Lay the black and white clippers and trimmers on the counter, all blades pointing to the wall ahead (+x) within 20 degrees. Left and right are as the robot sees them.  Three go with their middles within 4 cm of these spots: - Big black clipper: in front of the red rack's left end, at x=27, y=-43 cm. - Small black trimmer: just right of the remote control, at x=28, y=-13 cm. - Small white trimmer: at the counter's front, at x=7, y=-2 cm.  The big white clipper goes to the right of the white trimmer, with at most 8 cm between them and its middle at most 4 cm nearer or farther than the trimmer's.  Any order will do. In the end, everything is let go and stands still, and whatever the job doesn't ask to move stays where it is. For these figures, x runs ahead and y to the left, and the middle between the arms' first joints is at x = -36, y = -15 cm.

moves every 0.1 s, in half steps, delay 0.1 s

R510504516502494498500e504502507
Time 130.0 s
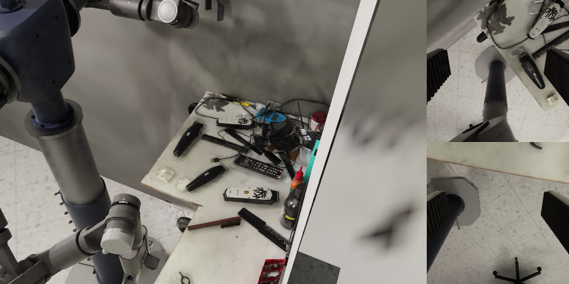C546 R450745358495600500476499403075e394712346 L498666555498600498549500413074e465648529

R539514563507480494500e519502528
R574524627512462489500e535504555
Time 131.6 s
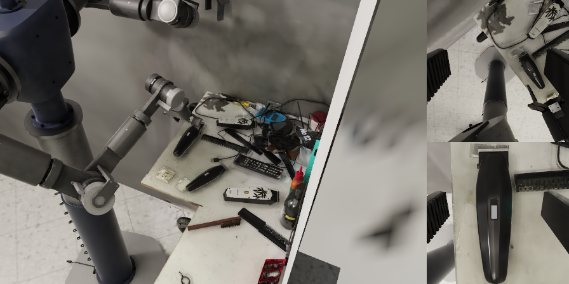C546 R475742501522587543588500453075e417702402 L498666555498600498549499413074e465648529

hold
R504538507e487516507
R506610517500498500500e457548520
R494630518e448554524
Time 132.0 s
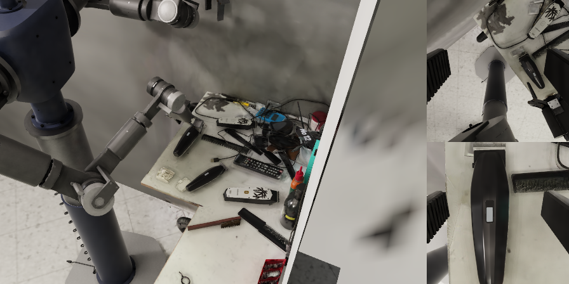C546 R477748502524587543589499454075e415704403 L498666555498600498549499413074e465648529

R484572510e472530513
R490518502
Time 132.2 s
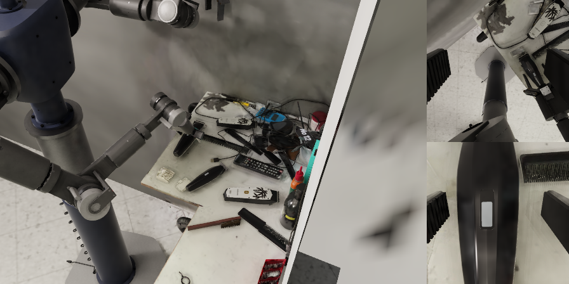C546 R476761503522588543589500454075e410709405 L498666555498600498549499413074e465648529

R498500500
hold
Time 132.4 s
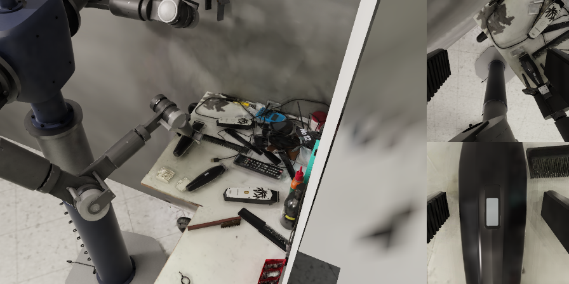C546 R476762503522588543589500454075e410710405 L498666555498600498549499413074e465648529

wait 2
R500500500498498500492
R500500500500498500492
R500498502500500500483
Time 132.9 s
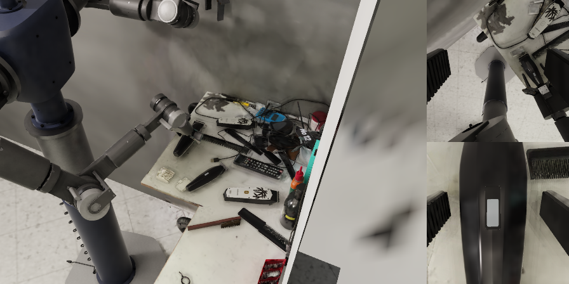C546 R476762503522588543589500455070e410710405 L498666555498600498549499413074e465648529

R500500500500500500483
R500500500500500500483
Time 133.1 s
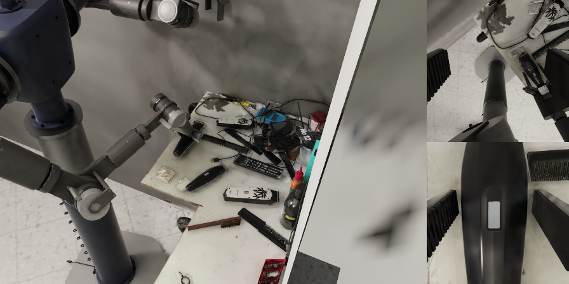C546 R476761504522588543589500455057e410710405 L498666555498600498549499413074e465648529

R500502498500500500483
R500500500500500500483
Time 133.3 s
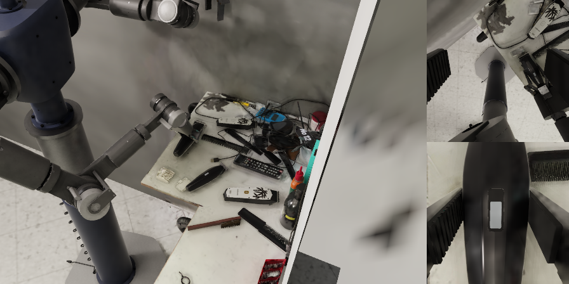C546 R476761504522588543589500455049e410710405 L498666555498600498549499413074e465648529

R500500500500500500492
R500500502500500500492
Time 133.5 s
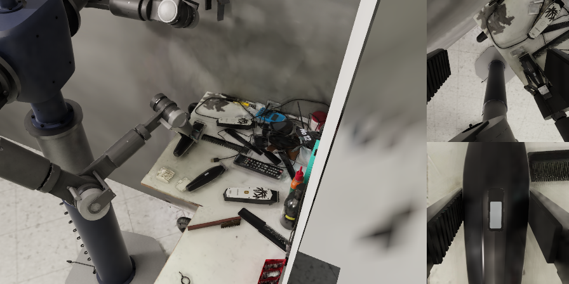C546 R476761504522588543589500455049e410710405 L498666555498600498549499413074e465648529

R500462500500500500492
R500422500
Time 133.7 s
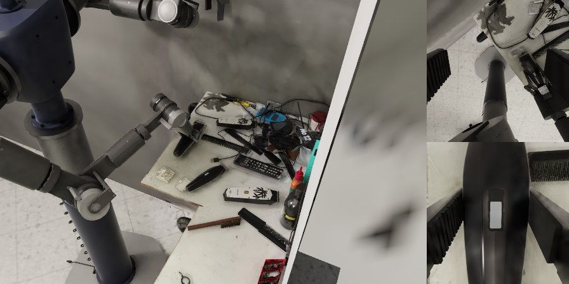C546 R475761503521588542589500455049e410709405 L498666555498600498549499413074e465648529

R512406479500514498490
R516404455500530498490e533466472
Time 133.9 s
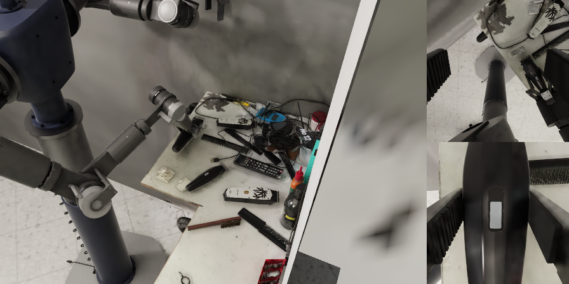C546 R475750501523588541587501451049e414706404 L498666555498600498549499413074e465648529

R512442473502518498490e523478474
R510484490
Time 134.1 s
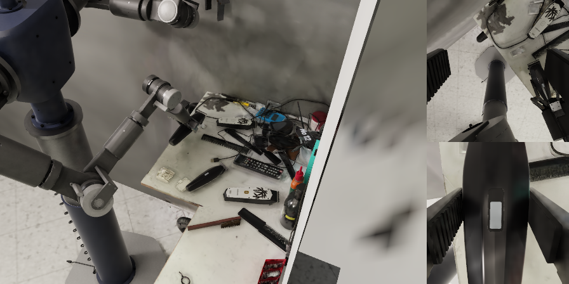C546 R477743499526588540583501444049e415704403 L498666555498600498549499413074e465648529

hold
hold
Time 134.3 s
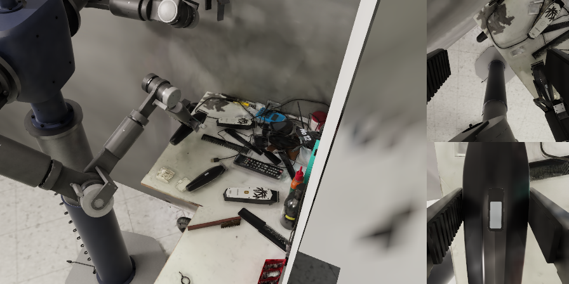C546 R477742498527588540582500443049e416703402 L498666555498600498549499413074e465648529

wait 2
R517502476500508500490e498504490
R556506405501532504490e494514464
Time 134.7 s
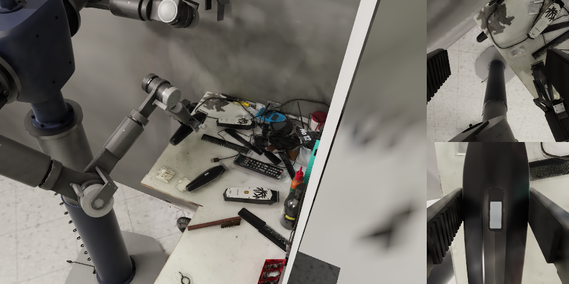C546 R478742497527588540582500443049e416703401 L498666555498600498549499413074e465648529

R598514311501564506490e486526429
R618518227499586506490e476534403
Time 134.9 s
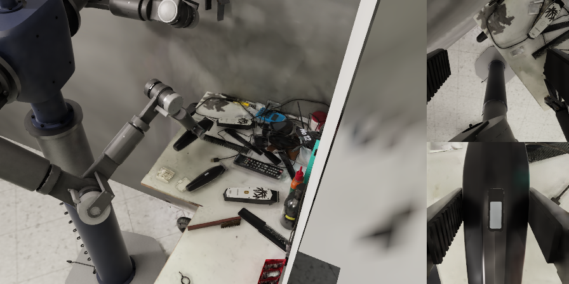C546 R486742484532588535571502430049e415705396 L498666555498600498549499413074e465648529

R607516163499598504490e466534387
R555510292498558502490e478520429
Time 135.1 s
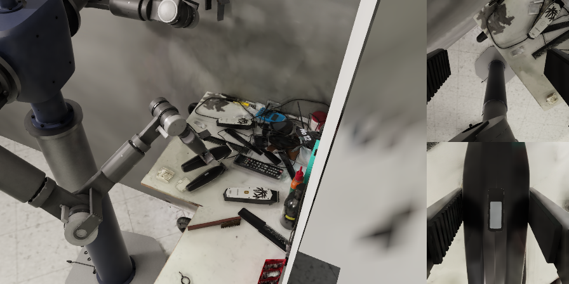C546 R501744443542589519534503406049e412709384 L498666555498600498549499413074e465648529

R532504283496558499490e474514430
R527490208497582497490e463516410
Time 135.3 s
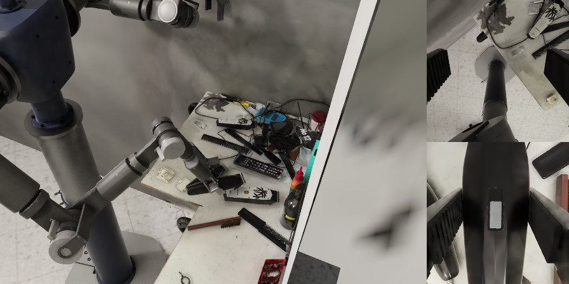C546 R503745429544589512521503402049e410711378 L498666555498600498549499413074e465648529

R507488211495576495490e461512410
R493490319495546495490e473506445
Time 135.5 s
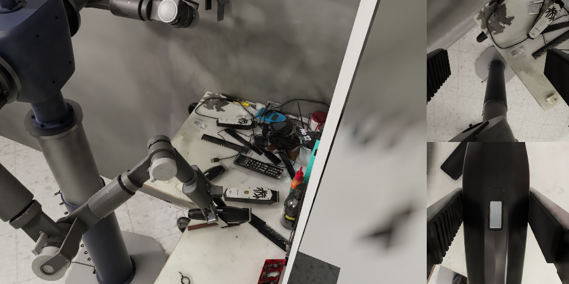C546 R506743390547588493484500401049e405712368 L498666555498600498549499413074e465648529

R496496429498516498490e489502478
R499500488
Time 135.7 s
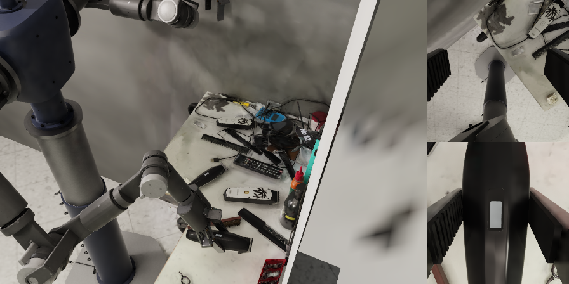C546 R505743382546588489478499403049e404713364 L498666555498600498549499413074e465648529

hold
hold
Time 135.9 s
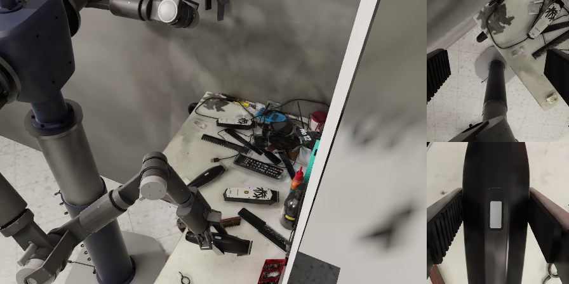C546 R505743382546588489477499403049e403713364 L498666555498600498549499413074e465648529

hold
R502538500e484514500
R502612500e454536498
R492632500e446540496
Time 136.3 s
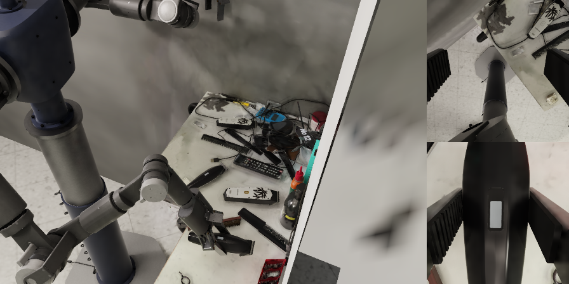C546 R507751383548587490478501402049e400716364 L498666555498600498549499413074e465648529

R485574497e470522497
R491518498
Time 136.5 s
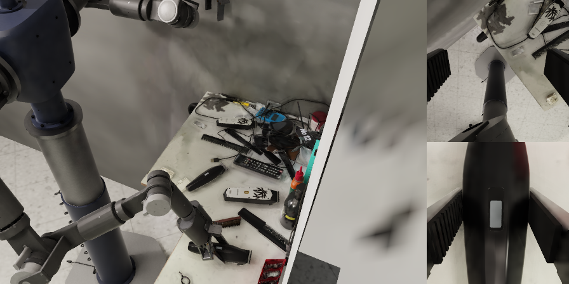C546 R505761383547588490478500402049e397718364 L498666555498600498549499413074e465648529

hold
hold
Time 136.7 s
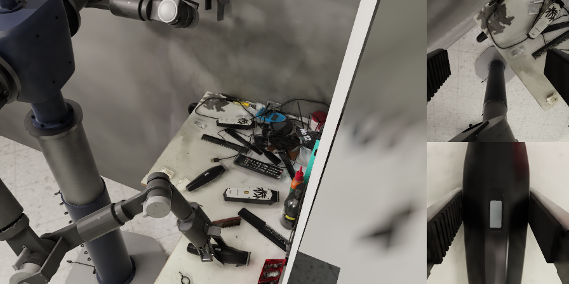C546 R505762383546588490478500402049e396719364 L498666555498600498549499413074e465648529

hold
R500502500500502500527
R500502500500502500527
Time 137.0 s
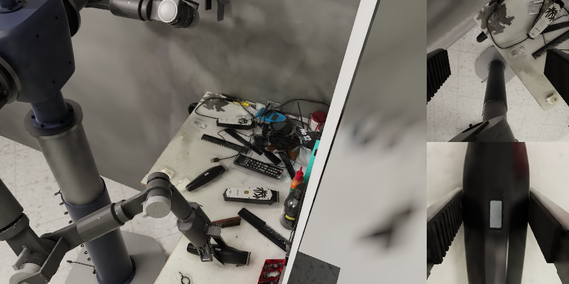C546 R505762383546588489478500402051e396719364 L498666555498600498549499413074e465648529

R500500500500500500521
R500498500500500500505
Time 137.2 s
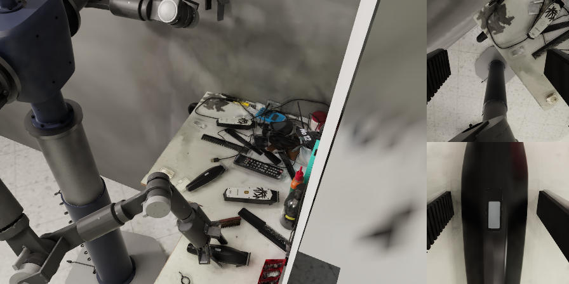C546 R505762383546588489477500403073e396719364 L498666555498600498549499413074e465648529

R500462500
R500426500
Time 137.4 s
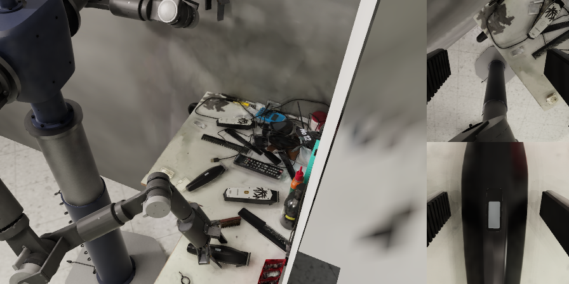C546 R505760383546588489477500403073e397718364 L498666555498600498549499413074e465648529

R517406521500496500500
R528402543500492502500
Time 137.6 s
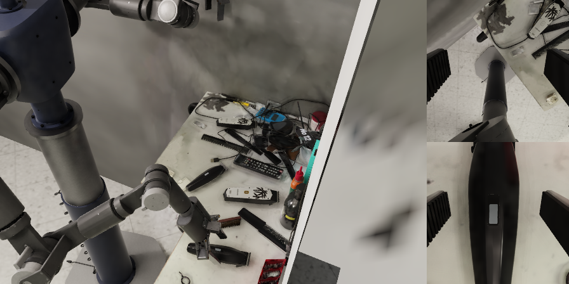C546 R505752383546588489477499403073e400715364 L498666555498600498549499413074e465648529

R522438532e543462507
R510478510e513484493
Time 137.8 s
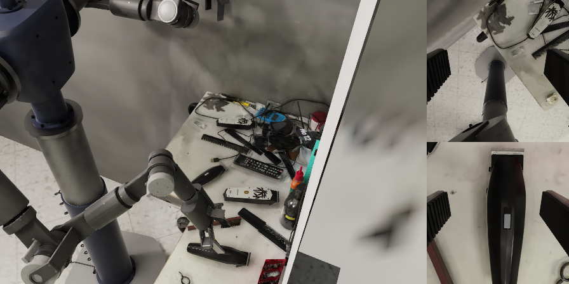C546 R507743387545589491480500402073e406711365 L498666555498600498549499413074e465648529

hold
hold
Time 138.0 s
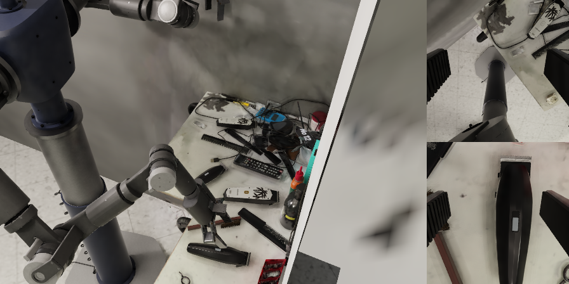C546 R508742388546589491481500402073e407709365 L498666555498600498549499413074e465648529

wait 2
R506500509e503498505
R521502530502498502500e516490517
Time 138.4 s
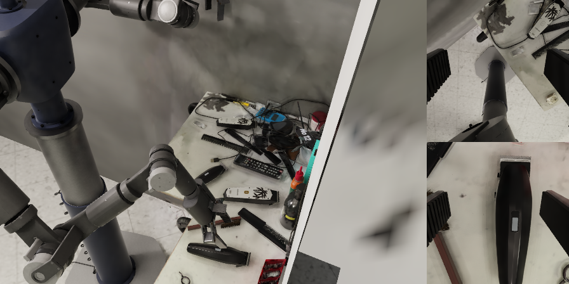C546 R508742388545589491480500402073e408709365 L498666555498600498549499413074e465648529

R538504557505496503500e532478532
R552502584507494503500e544466547
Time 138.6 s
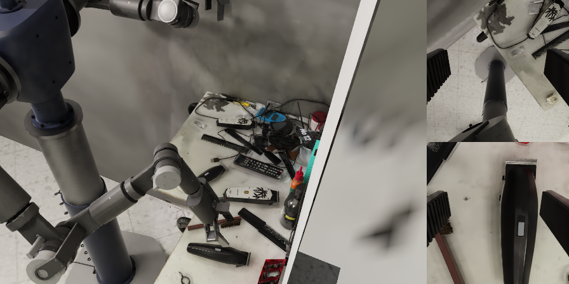C546 R511743391545589492481501402073e410707367 L498666555498600498549499413074e465648529

R559500603505492503500e553454560
R557500614503490505500e555444569
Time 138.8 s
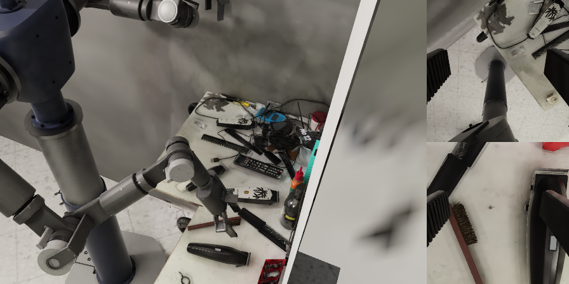C546 R517743400544590495483503401073e415704372 L498666555498600498549499413074e465648529

R554496619501488504500e554438574
R544494613499490504500e547436571
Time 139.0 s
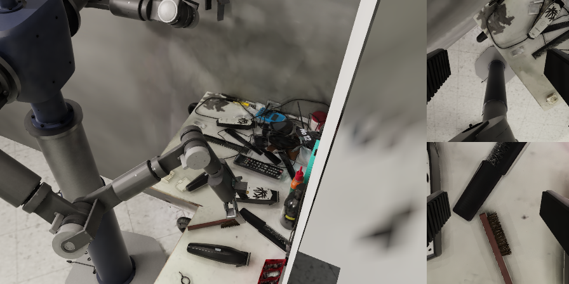C546 R524744415542591498488503401073e421696381 L498666555498600498549499413074e465648529

R535492601497492503500e540436569
R527492582496492501500e530444559
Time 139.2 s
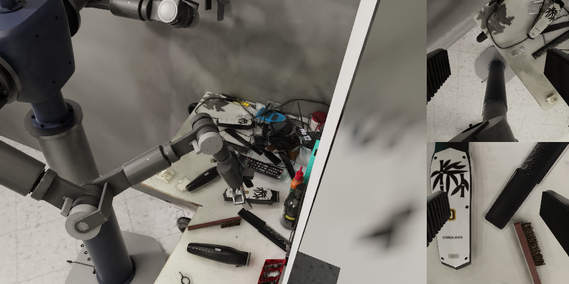C546 R528744426541591498490502400073e426690388 L498666555498600498549499413074e465648529

R516494562496494501500e521456545
R509494537e513472530
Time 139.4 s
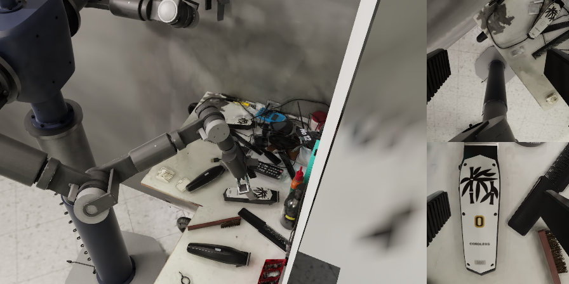C546 R530743432541591498493501400073e428686393 L498666555498600498549499413074e465648529

R504494516e505488513
R501498504
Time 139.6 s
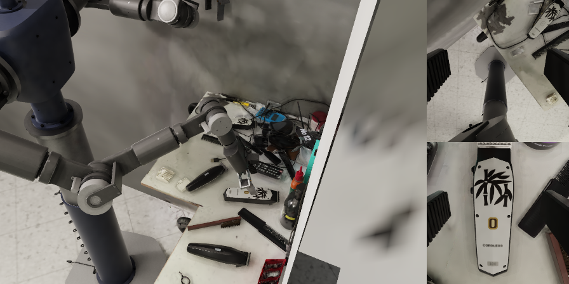C546 R531743434541591498493501400073e428684394 L498666555498600498549499413074e465648529

hold
hold
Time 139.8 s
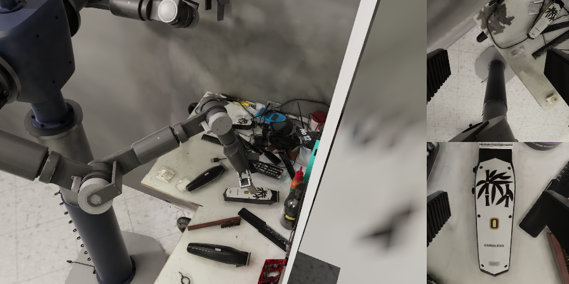C546 R531743434541591498493501400073e428684394 L498666555498600498549499413074e465648529

hold
R498536500e496512499
R490606502498502500500e482536494
R482624500e480540492
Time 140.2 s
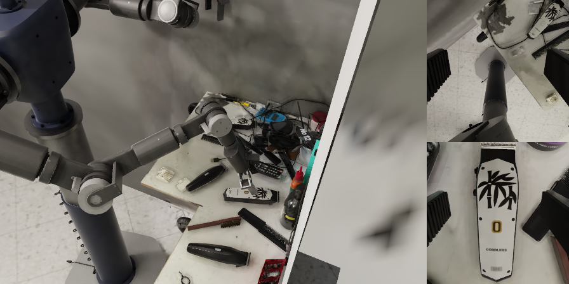C546 R531748435542591498493501400073e428686394 L498666555498600498549499413074e465648529

R483566498e488524494
R493514497
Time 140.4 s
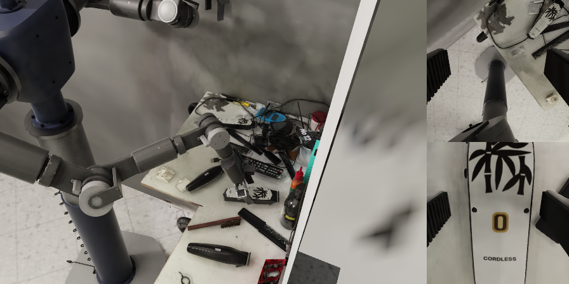C546 R529760436541591497493500400073e426689394 L498666555498600498549499413074e465648529

hold
hold
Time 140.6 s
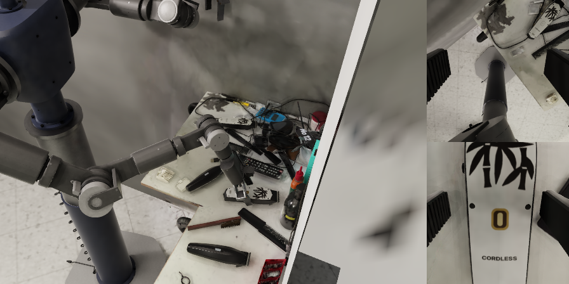C546 R529760436541591497493500400073e426690394 L498666555498600498549499413074e465648529

hold
R500500500500500500492
R500500500500500500492
R500500498500500500483
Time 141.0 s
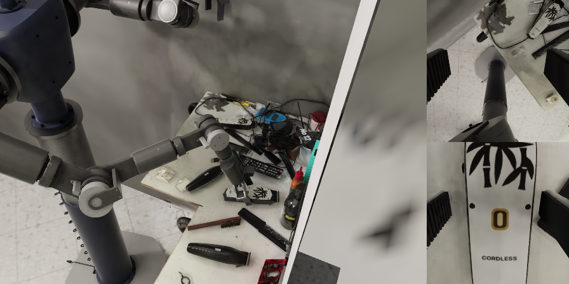C546 R529760436541591497493500400069e426690394 L498666555498600498549499413074e465648529

R500500500500500500483
R500502500500500500483
